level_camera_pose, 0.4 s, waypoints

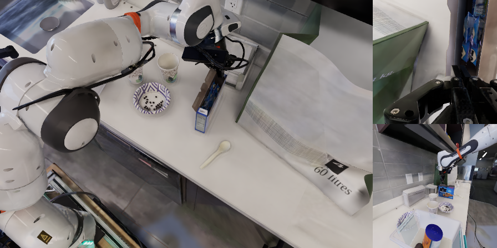R 121 777 594, 27 96 -12, -87 29 39, 6. Camera 974, 0 89 45, 100 0 0
R530694398527596488413529539006

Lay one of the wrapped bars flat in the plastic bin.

R525694398526596488413529539006
